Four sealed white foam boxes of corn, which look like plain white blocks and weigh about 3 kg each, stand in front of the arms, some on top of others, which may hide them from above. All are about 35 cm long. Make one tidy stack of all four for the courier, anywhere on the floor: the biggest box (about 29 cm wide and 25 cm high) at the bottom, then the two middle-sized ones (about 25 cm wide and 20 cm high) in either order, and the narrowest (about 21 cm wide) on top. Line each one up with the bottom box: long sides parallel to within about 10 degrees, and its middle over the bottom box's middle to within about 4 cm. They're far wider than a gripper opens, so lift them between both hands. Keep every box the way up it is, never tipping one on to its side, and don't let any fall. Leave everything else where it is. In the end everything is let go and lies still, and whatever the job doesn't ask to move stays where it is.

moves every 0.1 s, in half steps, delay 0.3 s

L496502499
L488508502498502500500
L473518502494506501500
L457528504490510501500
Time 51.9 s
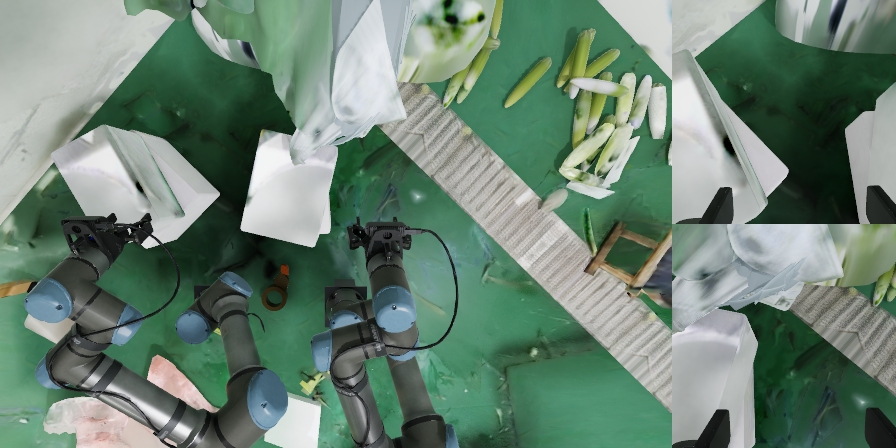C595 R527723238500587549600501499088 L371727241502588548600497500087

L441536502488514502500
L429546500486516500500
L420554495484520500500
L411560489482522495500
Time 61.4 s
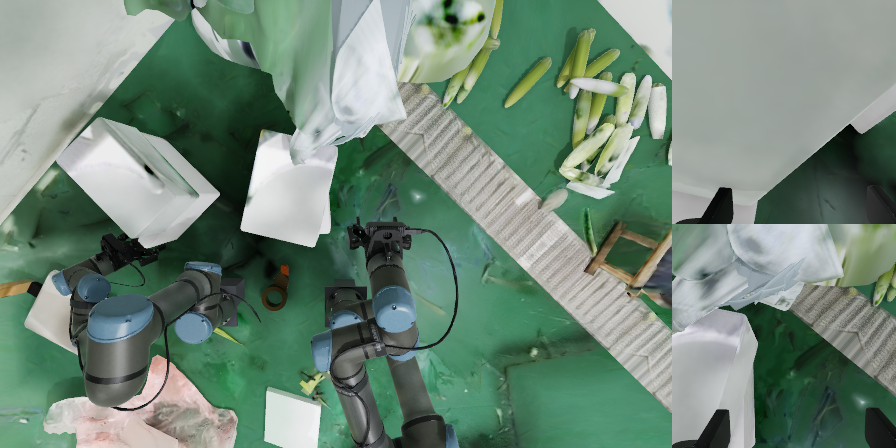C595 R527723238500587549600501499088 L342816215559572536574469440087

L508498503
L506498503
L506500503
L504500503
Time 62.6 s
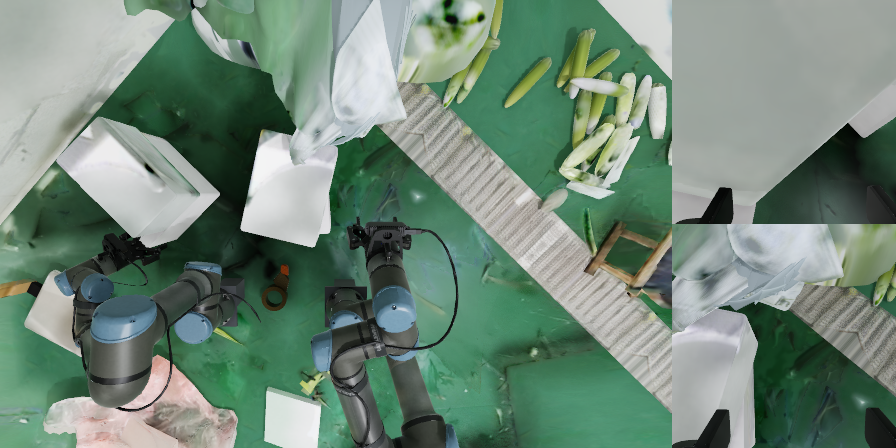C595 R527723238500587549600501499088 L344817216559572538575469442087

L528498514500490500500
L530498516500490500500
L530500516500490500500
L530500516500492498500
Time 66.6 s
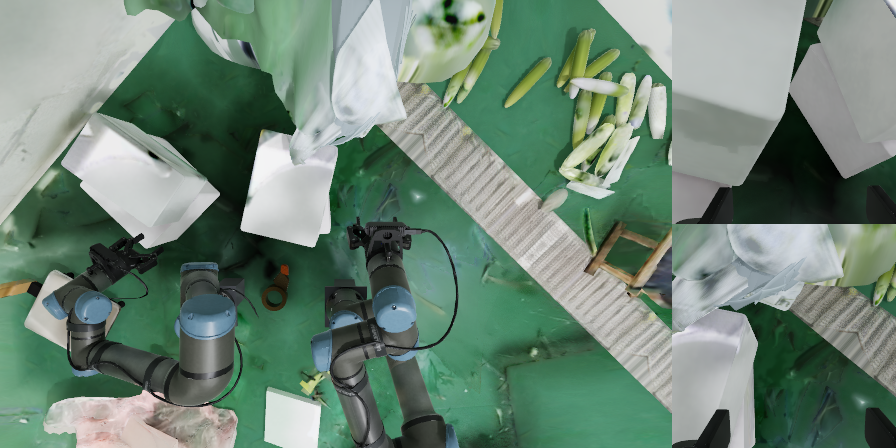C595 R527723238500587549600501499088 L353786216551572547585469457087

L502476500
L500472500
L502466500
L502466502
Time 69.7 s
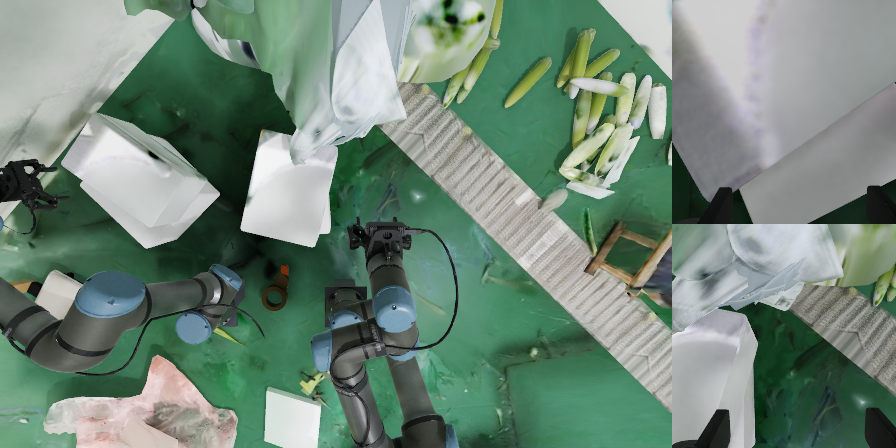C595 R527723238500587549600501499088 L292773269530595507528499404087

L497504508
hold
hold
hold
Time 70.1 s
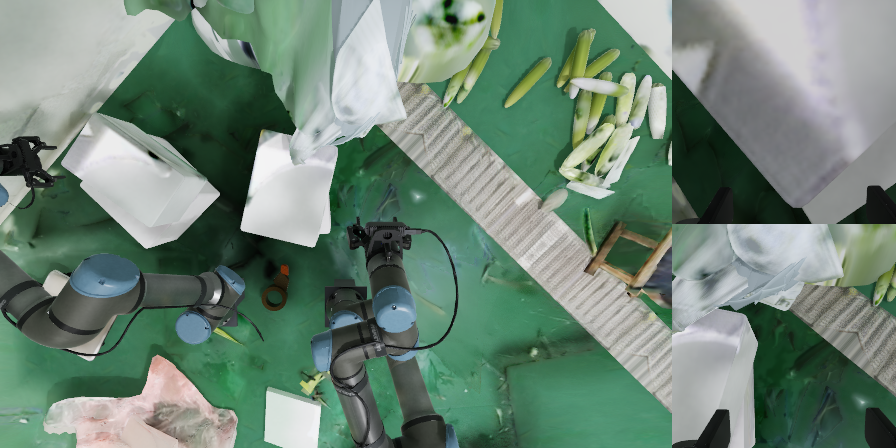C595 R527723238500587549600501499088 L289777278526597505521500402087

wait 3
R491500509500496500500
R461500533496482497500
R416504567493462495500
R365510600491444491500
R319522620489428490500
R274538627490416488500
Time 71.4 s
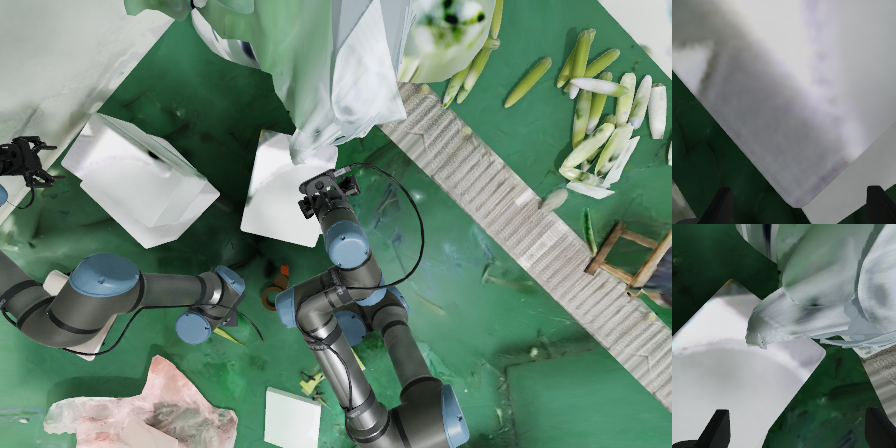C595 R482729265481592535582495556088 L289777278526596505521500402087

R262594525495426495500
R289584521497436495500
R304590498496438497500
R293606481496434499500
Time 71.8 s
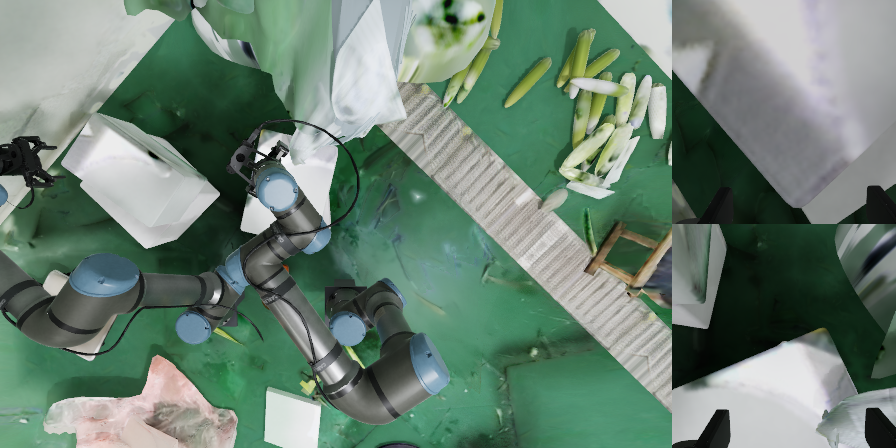C595 R439744275471594519545496589088 L289777278526596505521500402087

R317596480496444499500
R347588470496452501500
R358586464498454502500
R337602453496448501500
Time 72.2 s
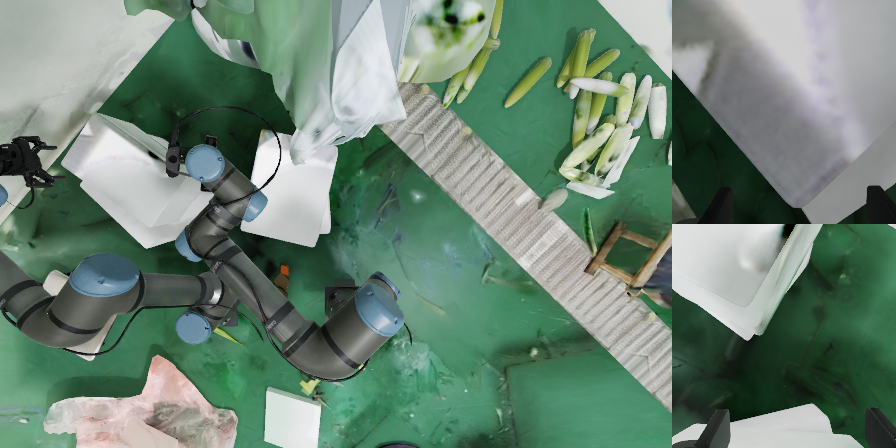C595 R402762273467594504507498600088 L289777278526596505521500402087

R404566466498470500500
R458530484498486500500
R489508494
hold
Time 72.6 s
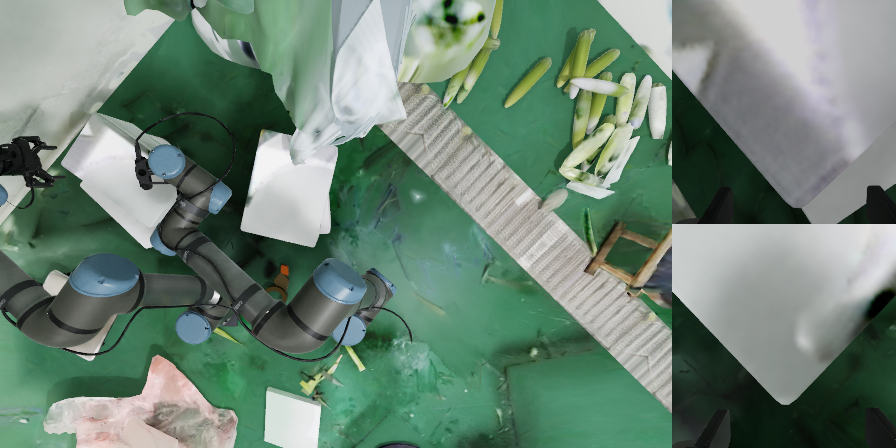C595 R378776267467594493481500598088 L289777278526596505521500402087

hold
hold
R500510500 L502510500
R500520498 L504520499
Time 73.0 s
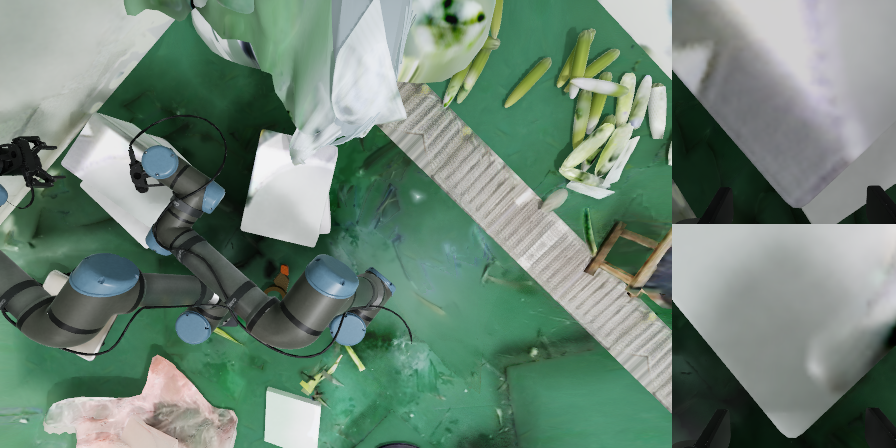C595 R377777266467594493479500598088 L289777278526596505521500402087

R503530496 L504530501
R505534497 L500532500
R504526499 L498526502
R502524500500500500488 L500524500500500500488
R502524500500500500488 L500524500500500500488
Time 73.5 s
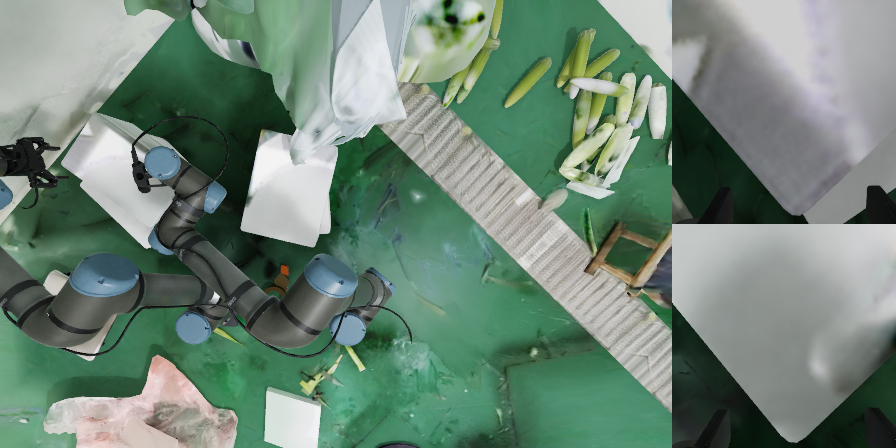C595 R377781266467594493479500598088 L289781278526596505521500402087

R502528500500500500489 L500526500500500500488
R502526500 L500524500
R500522500 L502522500
R500520500 L502520500
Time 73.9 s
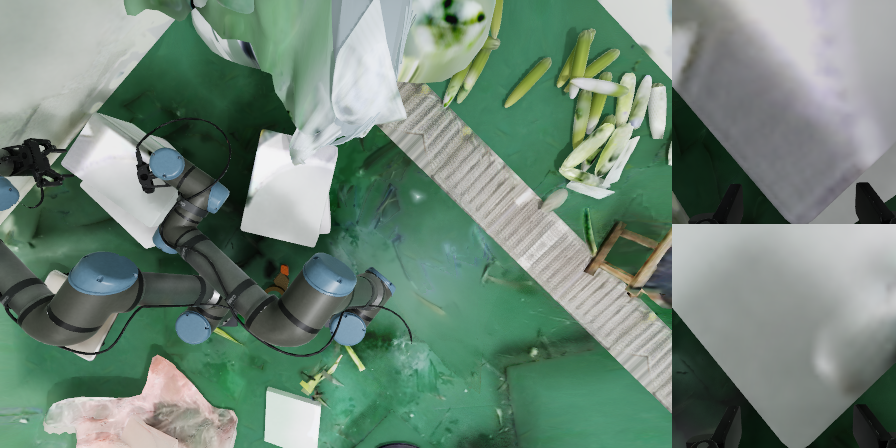C595 R378786266467594493479500598076 L289786278526596505521500402075

R500518500 L502518500
R500514500 L502512500
R500512500 L502512500
R498512500 L502512500
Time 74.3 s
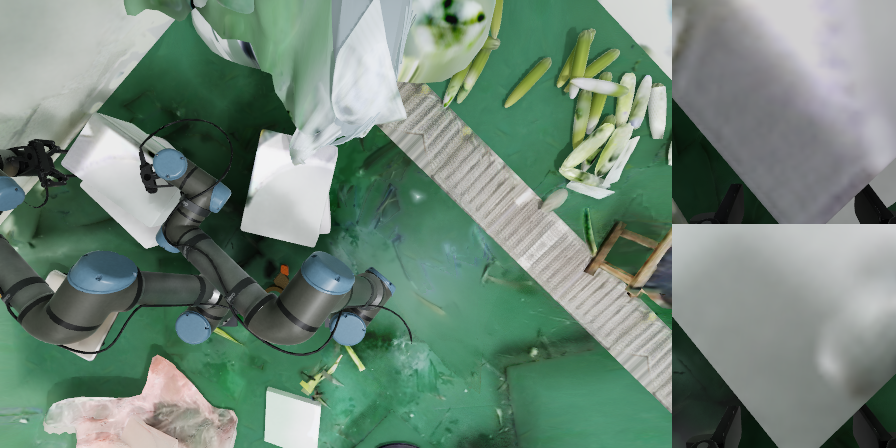C595 R378789266467594493479500598076 L289789278526596505521500402075

R498514500 L504512501
R498514500 L504510501
R500512500 L504510501
R500510500 L502510500
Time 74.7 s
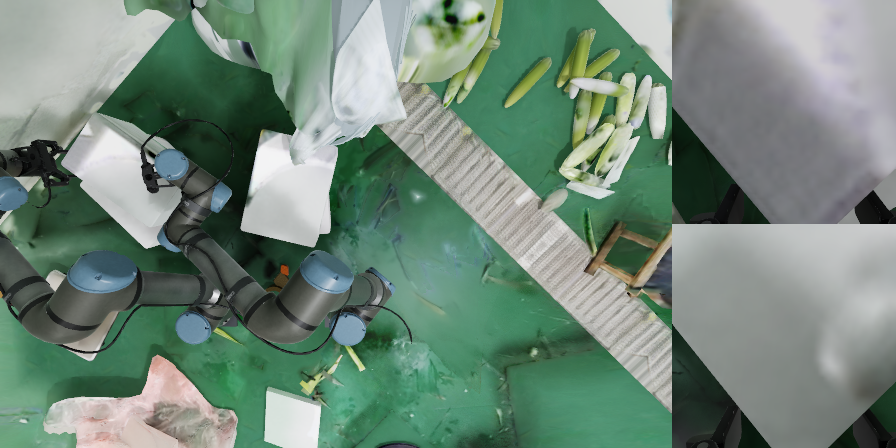C595 R377791266467594493479500598076 L289791278526596505521500402075

R500506500 L502506500
R500506500 L502506500
R498508500 L504506501
R498508500 L504506501
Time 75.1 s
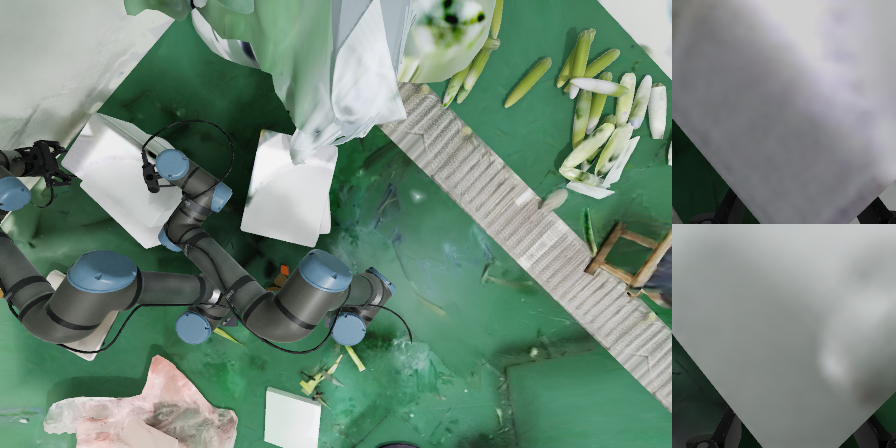C595 R377793266467594493479500598076 L289793278526596505521500402075

R498508500 L504506501
R498506500 L504506501
R498506500 L504504501
R498504500 L504504499
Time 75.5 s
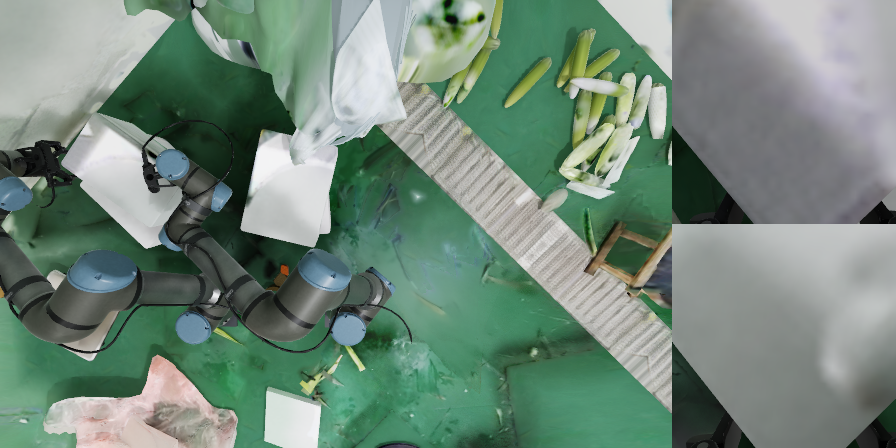C595 R377793266467594493479500598076 L290794278526596505521500402075

R496504501 L506502499
R496502501 L506502499
R496500501 L506498501
R496498499 L506496501
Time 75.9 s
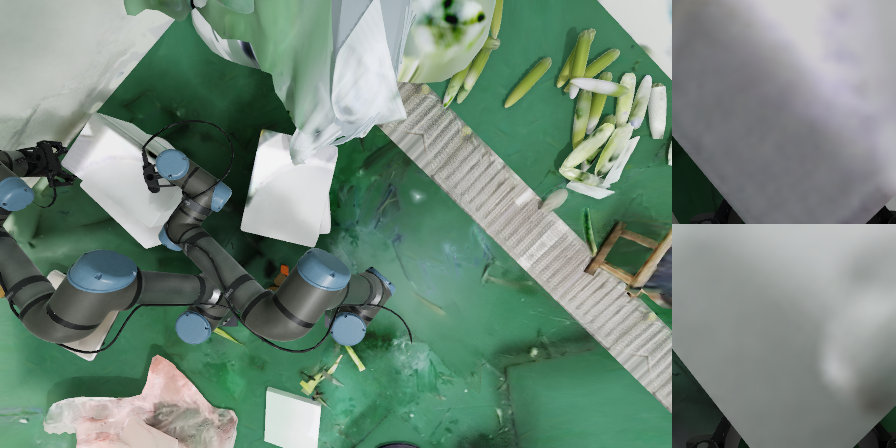C595 R376794266467594493479500598076 L290795278526596505521499402075

R496496499 L506496501
R496498499 L506496501
R494498499 L504498501
R494498499 L504496501
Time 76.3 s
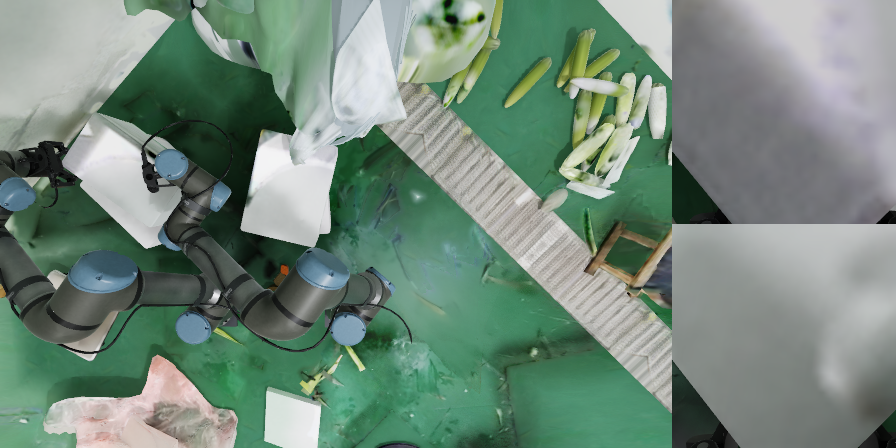C595 R376794266467594493479500598076 L291795278526596505521499402075

R496498499 L504496501
R496498499 L504498501
R496498499 L504498501
R496498499 L504496501
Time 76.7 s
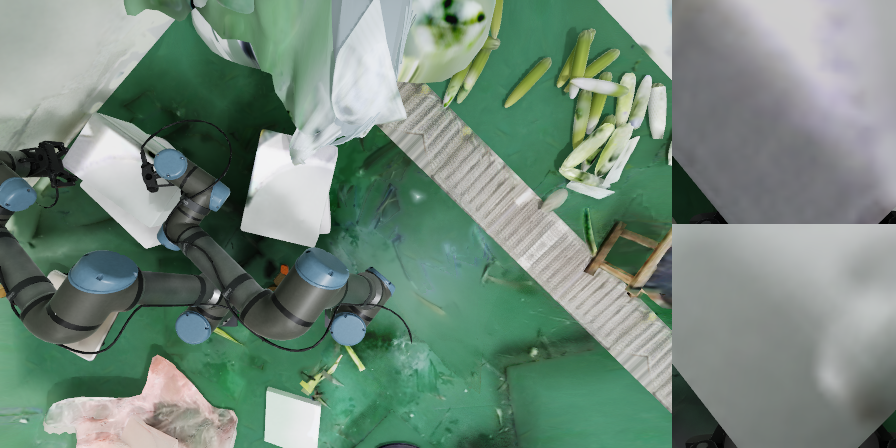C595 R375794266467594493479500598076 L291795278526596505521500402075

R496498499 L504496501
R496498499 L504498501
R496498499 L504498501
R496498499 L504498501
R496498499 L504498501
R496498499 L504498501
R496498499 L504498501
R496498499 L504498501
R496498499 L504498501
R496496499 L504498501
R494496499 L506498501
R494496499 L506498501
R494496499502500502494 L506498501500500500494
R494496499502500502494 L506498501500500500494
R494496499502500502494 L506498501500500500494
R494496499 L506498501
R494496499 L506498501
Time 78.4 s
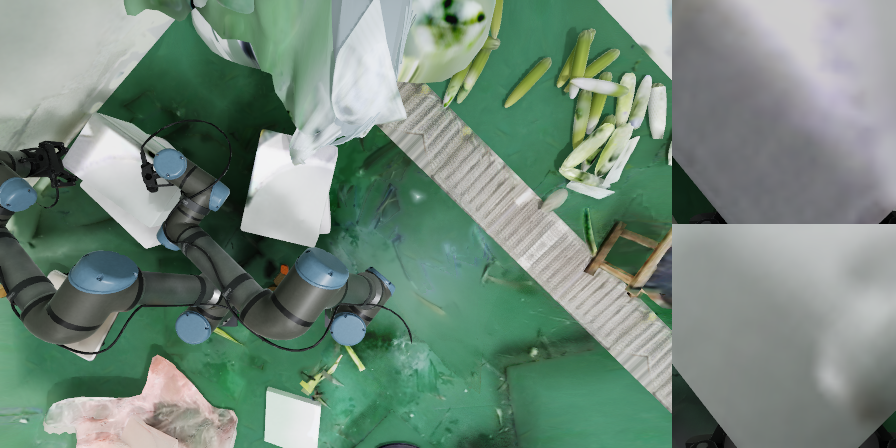C595 R375794266467594493479500598076 L291795278525597505521500402075

R494496499 L506498501
R494496499 L506498501
R494496499 L506498501
R494496499 L506498501
R494496499 L506498501
R494496499 L506498501
R494496499 L506498501
R494496499 L506498501
R494496499 L506498501
R494496499 L506498501
R494496499 L506498501
R494496499 L506498501
R494496499 L506498501
R494496499 L506498501
R494496499 L506498501
R494496499 L506498501
R494496499 L506498501
R494496499 L506498501
R494496499 L506498501
R494496499 L506498501
R494496499 L506498501
R494496499 L508498501
R494496499 L508498501
R494496499500500502488 L508498501500502500488
R494496499 L508498501
R494496499 L508498501
R494496499 L508498499
R494496499 L508498499
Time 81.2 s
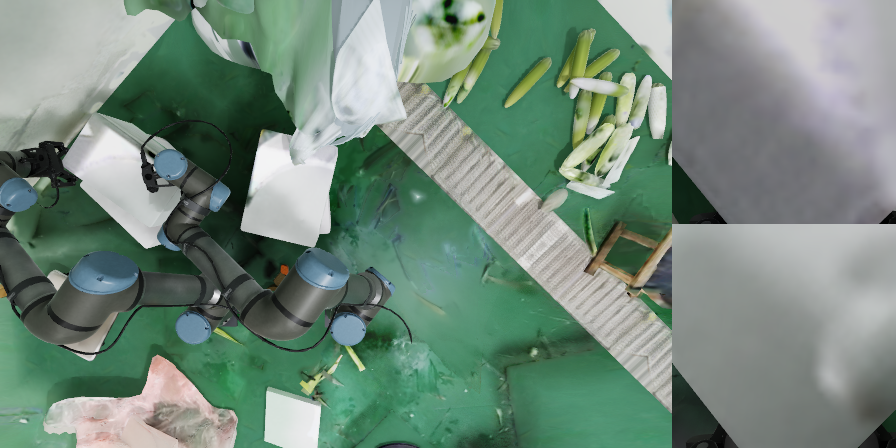C595 R375794266467594493480500598076 L291795278525597505521500402075

R494496499 L508498499
R494496499 L508500501
R494496499 L508500501
R494496499 L508498501
R494496499 L508498501
R494496499 L508498501
R494496499 L508500501
R494496499 L508500501
R494496499 L508498501
R494496499 L508498501
R494496499 L508500501
R494496499 L508500501
R494496499 L508498501
R494496499 L508498501
R494496499 L508500501
R494496499 L508500501
R494496499 L508498501
R494496499 L508498501
R494496499 L508498501
R494496499 L508500501
R494496499 L508500501
R494496499 L508500501
R494496499 L508498501
R494496499 L508498501
R494496499 L508500501
R494496499 L508500501
R494496499 L508498501
R494496499 L508498501
R494496499 L508500501
R494496499 L508500501
R494496499 L508498501
R494496499 L508498501
R494496499 L508500501
R494496499 L508500501
R494496499 L508498501
R494496499 L508498501
R494496499 L508500501
R494496499 L508500501
R494496499 L508498501
R494496499 L508498501
R494496499 L508500501
R494496499 L508500501
R494496499 L508498501
R494496499 L508498501
R494496499 L508500501
R494496499 L508500501
R494496499 L508498501
R494496499 L508498501
R494496499 L508500501
R494496499 L508500501
R494496499 L508500501
R494496499 L508498501
R494496499 L508498501
R494496499 L508500501
R494496499 L508500501
R494496499 L508500501
R494496499 L508498501
R494496499 L508498501
R494496499 L508500501
R494496499 L508500501
R494496499 L508498501
R494496499 L508498501
R494496499 L508500501
R494496499 L508500501
R494496499 L508498501
R494496499 L508498501
R494496499 L508500501
R494496499 L508500501
R494496499 L508500501
R494496499 L508498501
R494496499 L508498501
R494496499 L508500501
R494496499 L508500501
R494494499 L508498501
R492494499 L508498501
R492492499 L508498501
R492492499 L508496501
R492490501 L508496501
R492488501 L508494501
R490486501 L506494503
R490486501 L508492503
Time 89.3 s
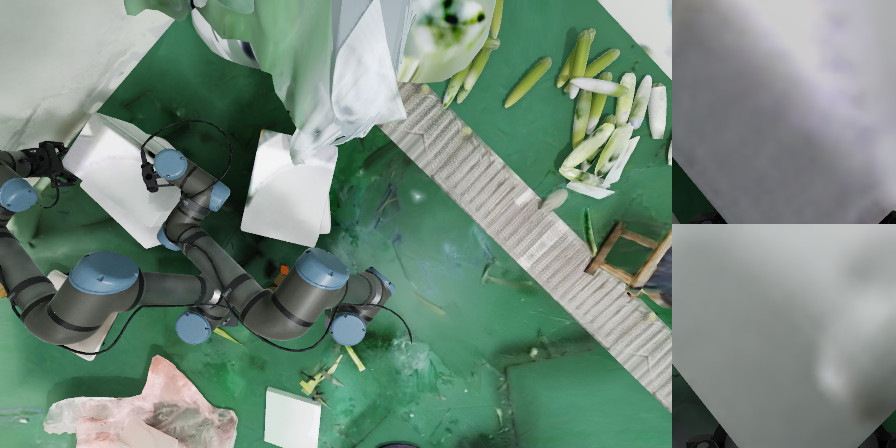C595 R376794266467594493480501598075 L291795278525597505521500402075

R490484501 L506492503
R492484501 L508492501
R492480501 L508490501
R492478501 L508488501
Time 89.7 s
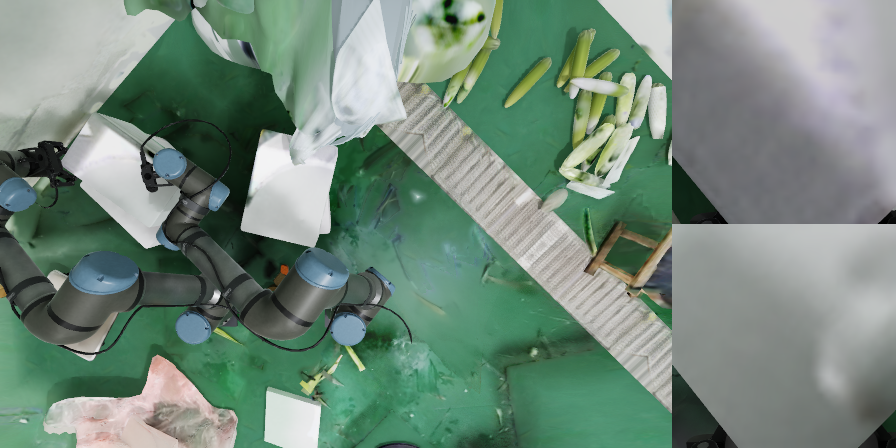C595 R375794266468594492480501598075 L291794278525597505521500402075

R490474501 L508484501
R490472501 L508482503
R492472501 L508484501
R492474501 L508486501
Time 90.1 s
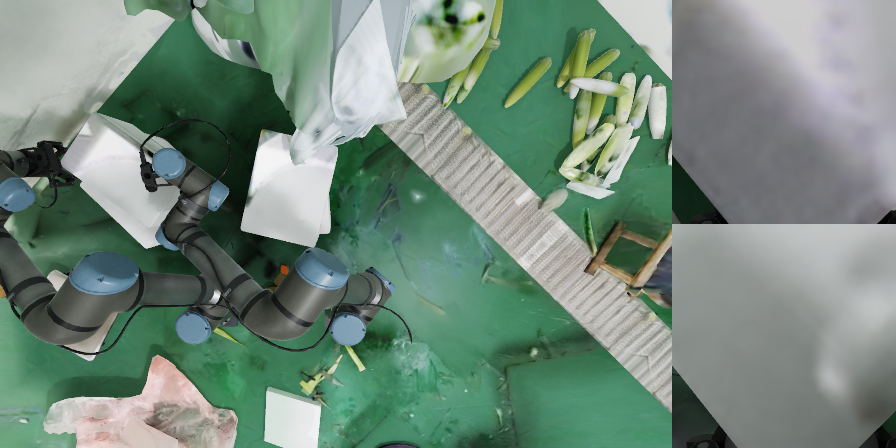C595 R375793266468594492480501598075 L291793278525597505521500402075

R492478501 L508490501
R490480501 L508492503
R490482501 L508496501
R490482501 L508496501
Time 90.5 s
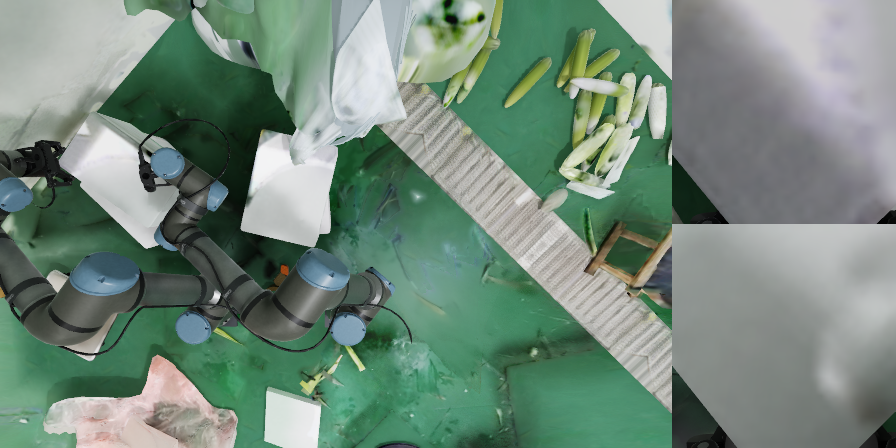C595 R376791266468594492480501598075 L291791278525597505520500402075

R492484501 L508496501
R490484501 L508496501
R490484501 L508496501
R490484501 L508496501
R490484501 L508496501
R490484501 L508496501
R490484501 L508496501
R490484501 L508496501
R490484501 L508496501
R494482501 L510494503
R495480503 L511494506
R499478506 L515492508
R501478508 L517490508
R504476513 L521486511
R506474513 L522484513
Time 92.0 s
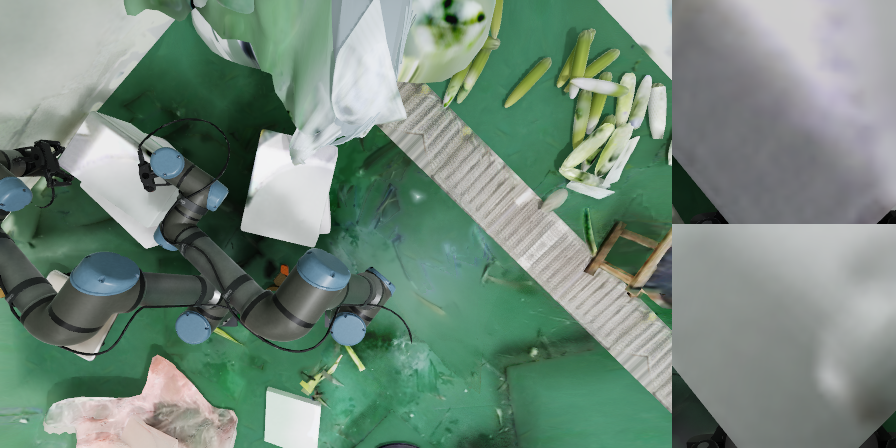C595 R376791266468594492480501598075 L291791278525597505520500402075

R512472516 L528482516
R514468516 L528482516
R516468518 L530480516500498498490
R514468516 L530480514
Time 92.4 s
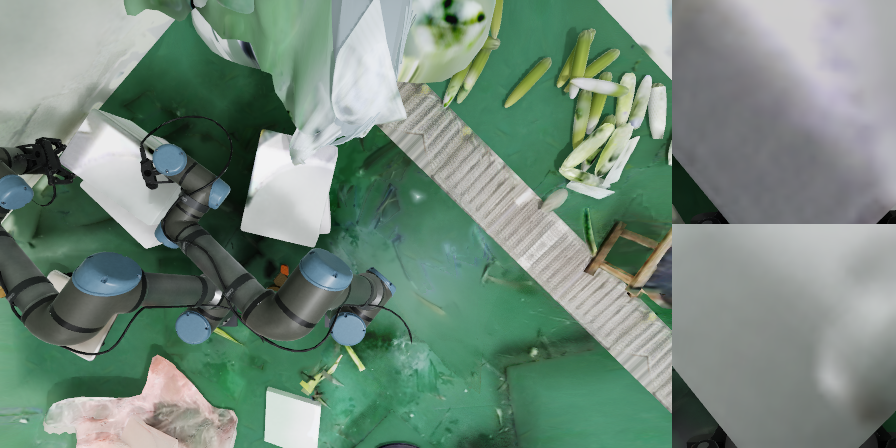C595 R379789269468594492480501598075 L294789280525597505520500402075

R516468516 L530478514
R514466514 L530478516
R514466514 L530476516
R514466512 L530476514
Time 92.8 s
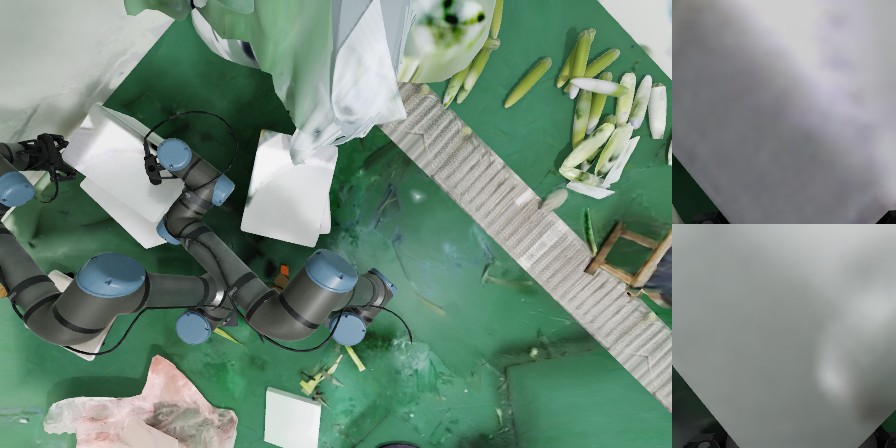C595 R383787271468594492480501598074 L298786282525597505521499402074

R516466512 L531476512
R517466510 L531476512
R515464510 L531476512
R515464510502498502490 L531476512
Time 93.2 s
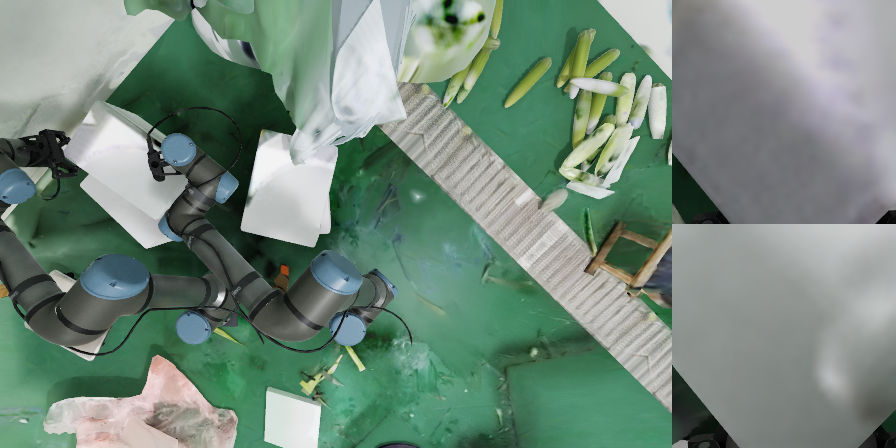C595 R387783274468594492480501598074 L302783285525597505521499402074

R513466510 L529478510
R511470508 L525478510
R507474505 L521482507
R504476503 L519484507
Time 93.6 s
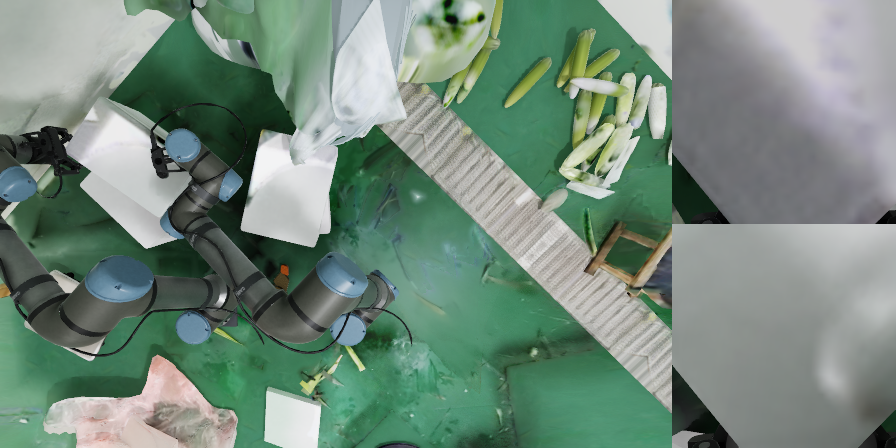C595 R391780276469595492479501598074 L306780286525597505522499402074

R500478502 L516488504
R498480502 L514490504
R496482501 L510492503
R494484499 L510494503
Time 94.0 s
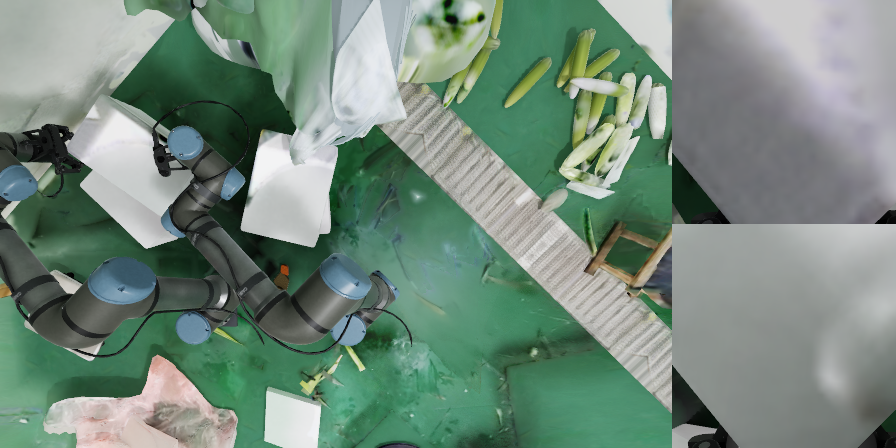C595 R393778276469595492479501598074 L308778287525597505521499402074

R492484499 L508494503
R492484499 L508494503
R492486499 L508494503
R492486499 L508494503
R492486499 L508494503
R492486499 L508494503
R492486499 L508494503
R492486499 L508494503
R492486499 L508494503
R492486499 L508494503
R492486499 L508494503
R494484501 L510492503
R496482501 L512490504
R500478502 L515488506
R504476503 L519486507
R508472503 L521482507
R508470503 L523480505
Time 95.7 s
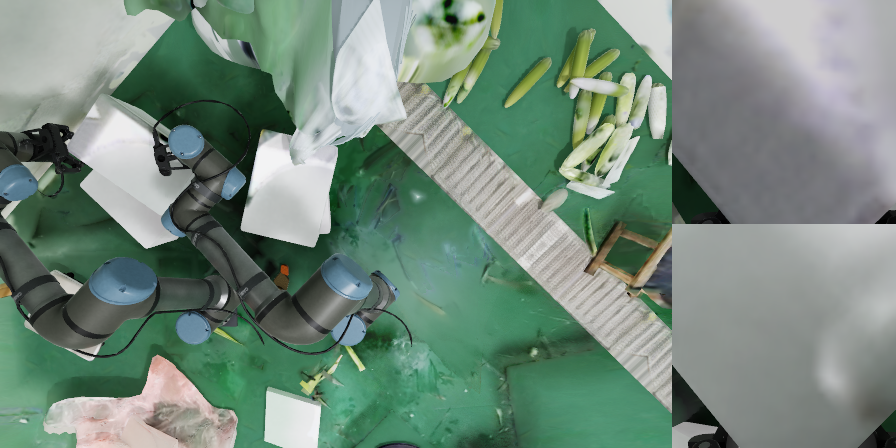C595 R394777277469595492479501598074 L309777287525597505521499402074

R512468504 L525476506
R514466504 L529474508
R516464504 L531474508
R516464504 L531474508
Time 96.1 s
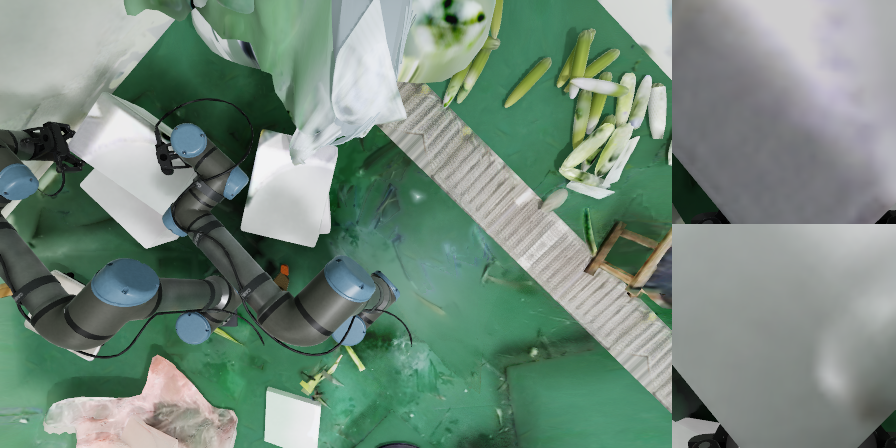C595 R397775277469595492479501598074 L312775288525597505521499402074

R516466502 L529474506
R516464502 L529472506
R516464500 L530472504
R516466500 L530472504
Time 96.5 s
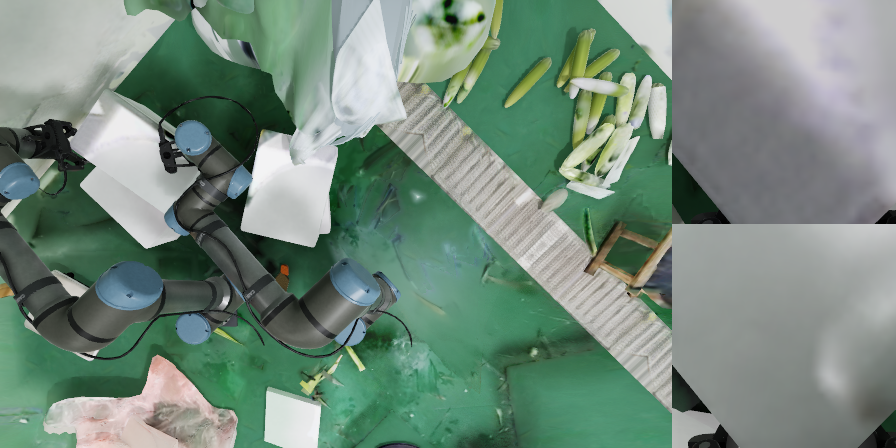C595 R401771278469595492479501598074 L316771289525597505521499402074

R516466500 L530472504
R516466500 L530474504
R516464500 L530474504
R516464498 L530472504
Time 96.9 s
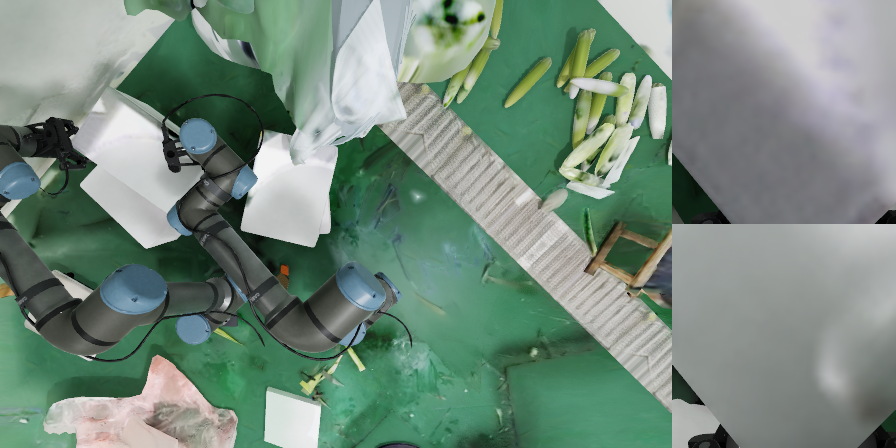C595 R405767278468595492479501598074 L320767289525597505521499402074

R516464498 L530472502
R517466496 L530472502
R517466496 L530474502
R517466496 L530474502
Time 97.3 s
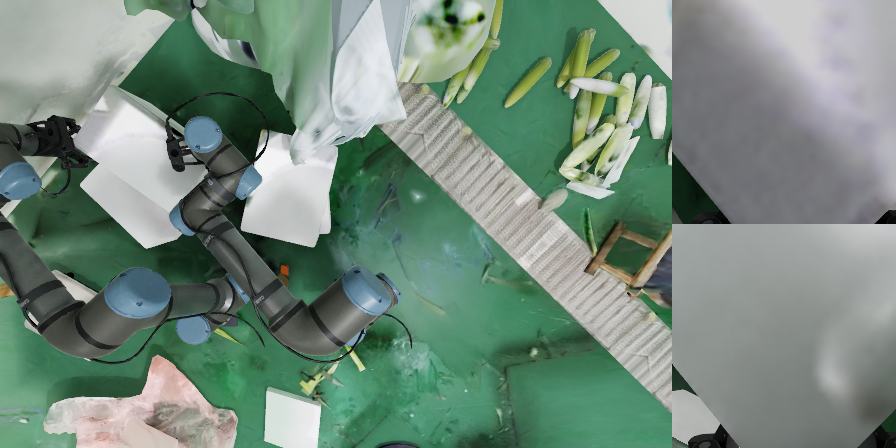C595 R410763278468595492479501598074 L325763290525597505521499402074

R517466496 L530472500
R517466496 L530472500
R517466496501500504490 L530472500502502500490
R517468494 L530474502
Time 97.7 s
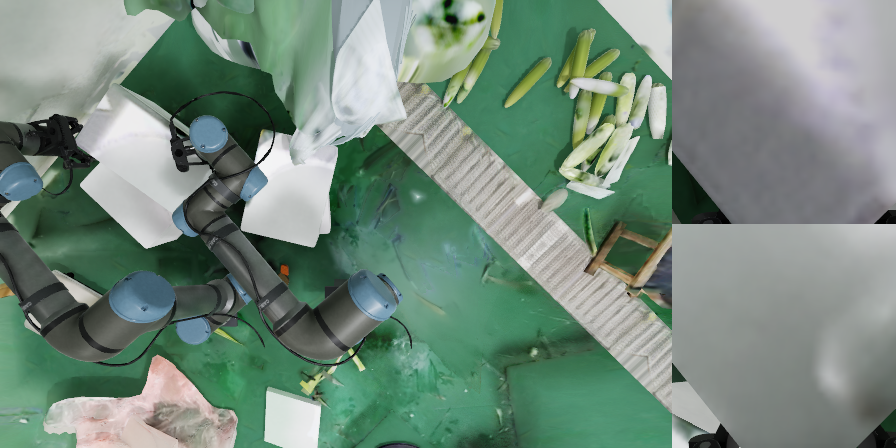C595 R414760278468595492479501598074 L329760289525597504521499402074

R517468494 L530472500
R517470494 L531474498
R517470492 L531472498
R517468492502502502490 L531474498
